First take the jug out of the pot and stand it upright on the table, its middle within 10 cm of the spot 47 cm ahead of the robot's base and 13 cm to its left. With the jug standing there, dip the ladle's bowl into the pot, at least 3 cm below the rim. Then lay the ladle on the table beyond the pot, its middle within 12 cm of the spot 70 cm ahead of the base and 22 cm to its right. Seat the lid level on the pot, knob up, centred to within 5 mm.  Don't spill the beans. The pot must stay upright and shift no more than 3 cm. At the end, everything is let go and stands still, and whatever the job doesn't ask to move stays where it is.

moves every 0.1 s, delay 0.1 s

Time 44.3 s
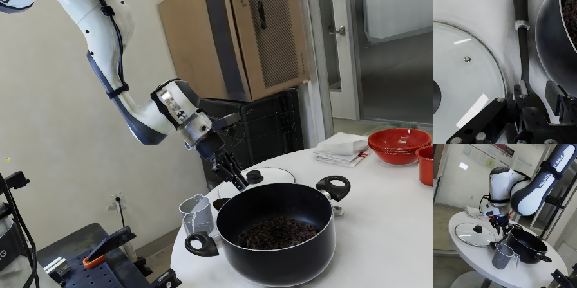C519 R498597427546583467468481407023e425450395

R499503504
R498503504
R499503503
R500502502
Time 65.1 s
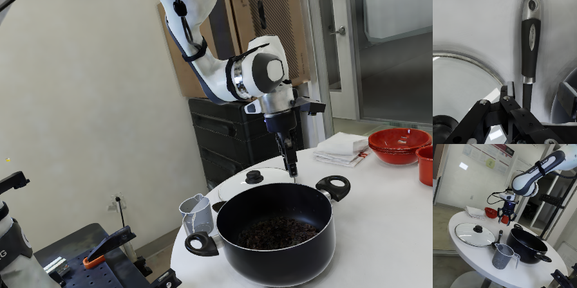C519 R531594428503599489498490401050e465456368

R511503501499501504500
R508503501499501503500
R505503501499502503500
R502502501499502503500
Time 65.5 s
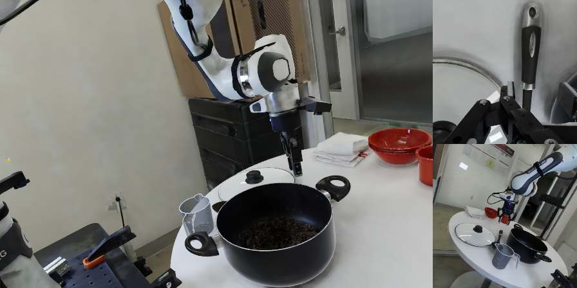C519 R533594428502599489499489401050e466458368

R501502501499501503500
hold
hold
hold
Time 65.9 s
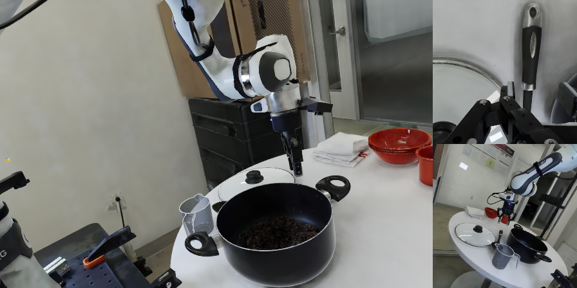C519 R534595428500599489498489401050e467458368

hold
hold
hold
hold
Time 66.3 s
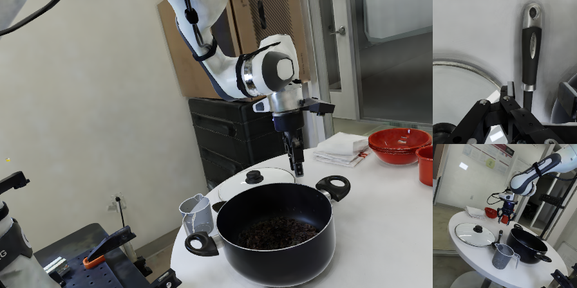C519 R534595428499599488498488401050e468460368

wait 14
R499507497499501499500
R498514496498501499500
R497526493497502499500
R497536492497503499500
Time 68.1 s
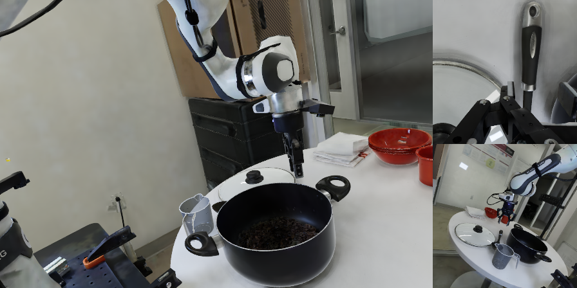C519 R533596428498599488498488401050e468460368

R499532495497503499500
R502533497499503498500
R506530501500502497500
R509528502500502496500
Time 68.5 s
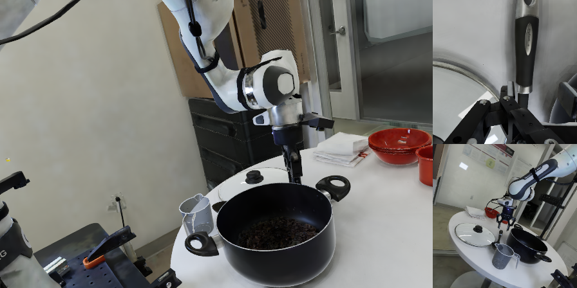C519 R531604424496599484498484401050e469464370

R509522503500502496500
R509520504501502496500
R509519505501502496500
R509518504501502496500
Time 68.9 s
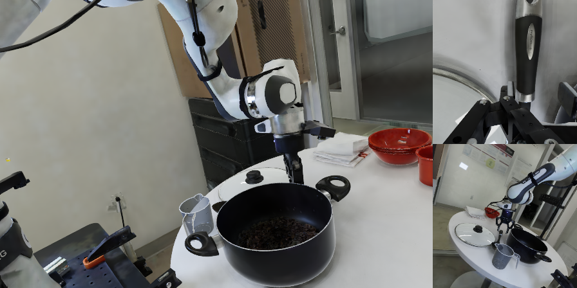C519 R531608423495599484497484401050e470467371

R509518504501502496500
R509517504500501496500
R509517504500501495500
R509517504500501495500
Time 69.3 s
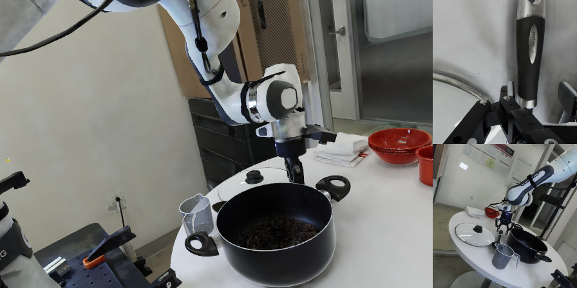C519 R531611423495599484497484401050e471469371

R509515504501501495500
R509513504501501496500
R509510504501501496500
R509508504500501496500
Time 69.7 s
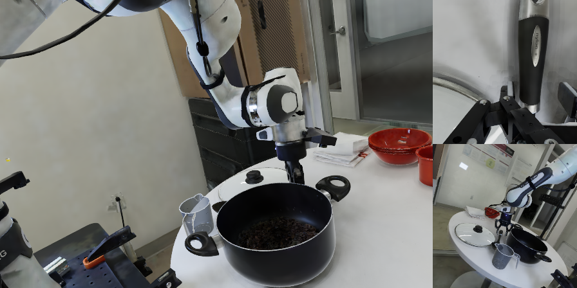C519 R531614423495599484497484401050e471470371

R508508504500501496500
R508508503500501496500
R506508503500501496500
R504506502500501497460
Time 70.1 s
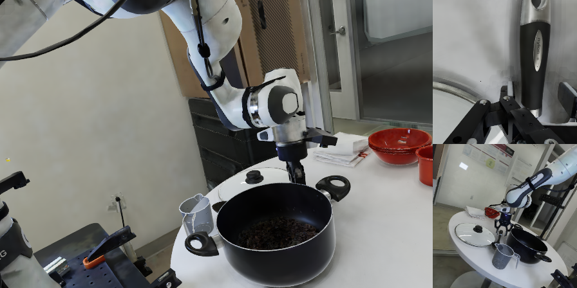C519 R532614423497599484496484401050e471471372

R502503502500501499460
R501500501500500500460
R501498500500500500463
R500498499500500500473
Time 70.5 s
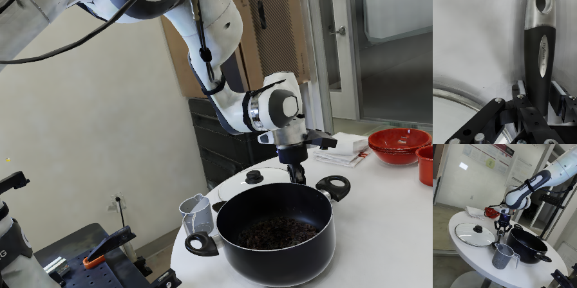C519 R533616424499599485495485401027e471473372

R499498499500500500474
R499498499500500500474
R499498499500500500474
R499498499
R499498499
R499498499
R499498499
R499498499
R499498499
R499498499
R499498499
R499498499
R499499499
R499499499
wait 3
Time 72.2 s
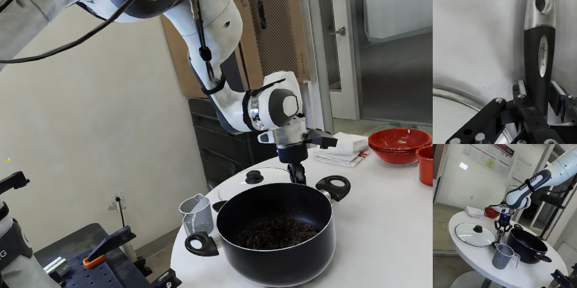C519 R533616424499599485495485401026e471473372

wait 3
R504493503
R508485506
R511466508
R512450509
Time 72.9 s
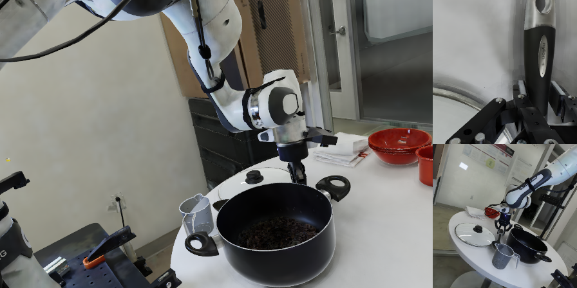C519 R534614425500599485495485401026e471471372

R507433505
R501423500499501503490
R495420486499504502490
R490422473499507502490
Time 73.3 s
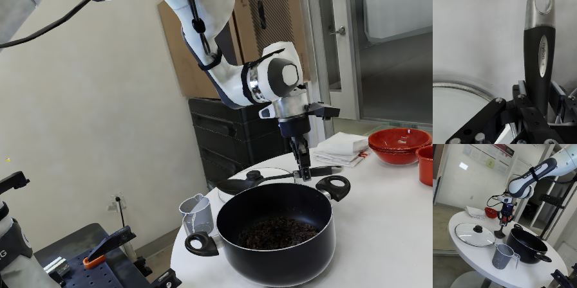C519 R539596427503599485494485401026e468462370

R487434454498512501490
R485444440497517499490
R485462437497518498490
R485476440498517498490
